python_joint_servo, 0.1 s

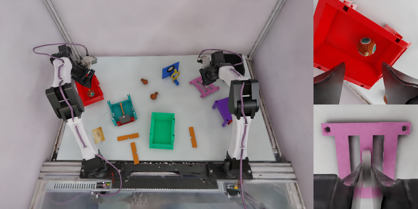R joints 4 129 97 -28 -14 -23, 514 -245 35, 47 26 -84, 50 -86 1, 12. L joints 19 131 121 -67 17 52, 458 440 111, 31 -21 -93, -57 -82 0, 56. Camera -174 13 968, 50 3 -87, 1 -100 -3
right.servo_j([0.072, 2.245, 1.689, -0.496, -0.238, -0.394])
right.gripper.move(0.012)
left.servo_j([0.338, 2.278, 2.106, -1.173, 0.295, 0.906])
left.gripper.move(0.056)

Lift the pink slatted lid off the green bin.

right.gripper.move(0.034)
